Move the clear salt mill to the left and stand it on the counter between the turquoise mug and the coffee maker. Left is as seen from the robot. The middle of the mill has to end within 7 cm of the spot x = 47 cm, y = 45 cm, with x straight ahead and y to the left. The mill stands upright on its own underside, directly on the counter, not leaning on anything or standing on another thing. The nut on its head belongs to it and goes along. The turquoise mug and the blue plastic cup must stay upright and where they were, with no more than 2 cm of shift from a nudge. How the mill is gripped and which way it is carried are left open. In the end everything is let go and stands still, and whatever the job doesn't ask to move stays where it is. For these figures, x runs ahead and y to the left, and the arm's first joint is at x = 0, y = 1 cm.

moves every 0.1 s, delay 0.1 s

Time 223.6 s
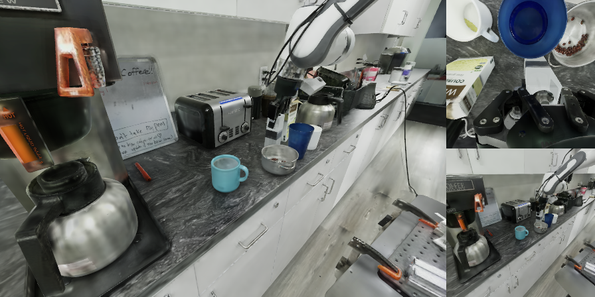C529 R546564409487599510437500423047e620443321

R500476501
R500456501
R501440500
R499429499
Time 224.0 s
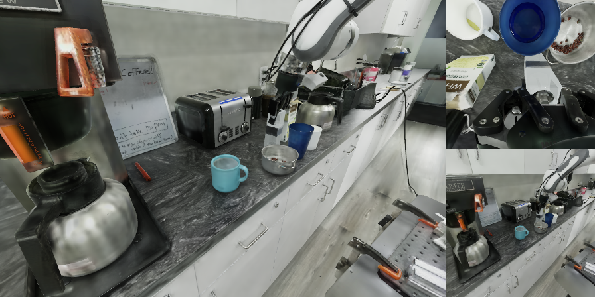C529 R546556408485598511436499423047e623441318

R498424498
R494441494
R491461492
R489480491
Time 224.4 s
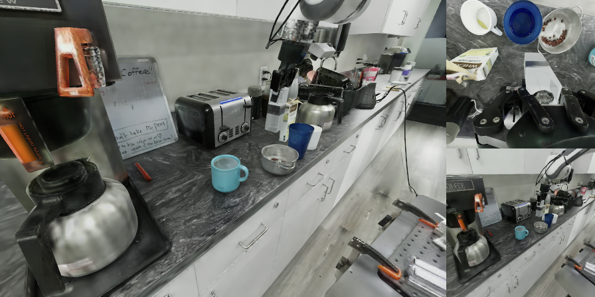C529 R544536406484598512436499423047e628439312

R489491492499500497490
R490494495499500497490
R492493497499500497490
R493492498
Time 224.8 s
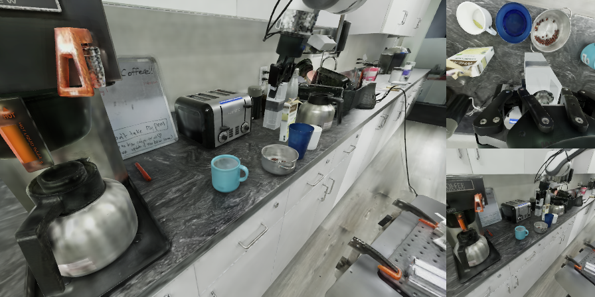C529 R541535403485598511436499423047e629439310

R493491498
R493490498
R494491499
R496492500
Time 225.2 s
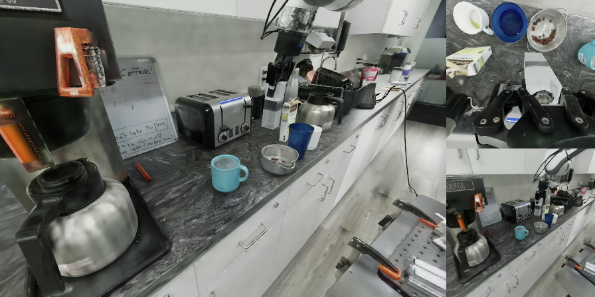C529 R540534401485598511436499423047e629439309

R498494502
R499495503
R499495504
R499496504
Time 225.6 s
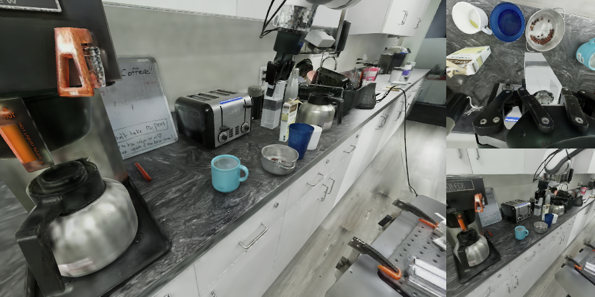C529 R540533400485598511436499423047e629438309

R499496504
R498498504
R498501503
R498503503
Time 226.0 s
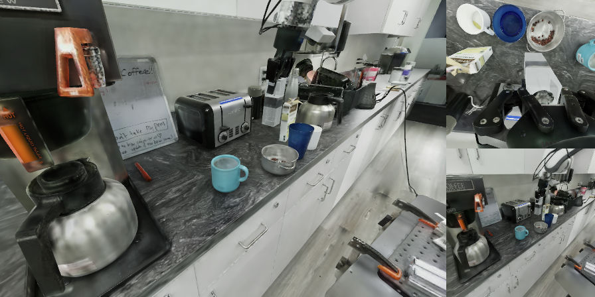C529 R540531401487598511436500423047e629439309

R498504503
R499503502
R499502501
hold
